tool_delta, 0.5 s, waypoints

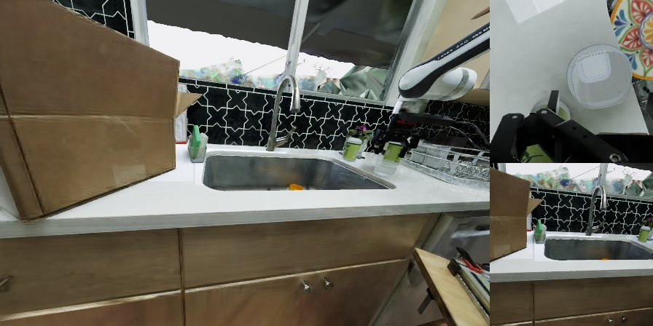R 635 126 635, -1 100 -1, -97 0 25, 88. Camera 212, 3 33 94, 100 -10 0

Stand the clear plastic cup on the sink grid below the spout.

R511502498501500497500
